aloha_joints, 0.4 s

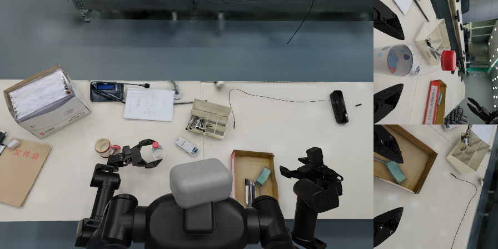R joints 27 -26 -46 -145 32 71 97, 270 -456 234, 52 19 -83, 37 -93 2, 92. L joints 16 29 3 -97 14 -6 -66, 355 156 110, 33 -91 -26, -94 -34 0, 92. Camera 8 41 1311, 38 -1 -92, 1 -100 2
[0.283, 0.511, 0.056, -1.698, 0.249, -0.109, -1.153, 1.00, 0.470, -0.448, -0.807, -2.529, 0.567, 1.235, 1.693, 1.00]

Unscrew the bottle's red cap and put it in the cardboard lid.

[0.279, 0.511, 0.056, -1.688, 0.251, -0.114, -1.157, 0.96, 0.470, -0.448, -0.807, -2.529, 0.567, 1.235, 1.693, 1.00]
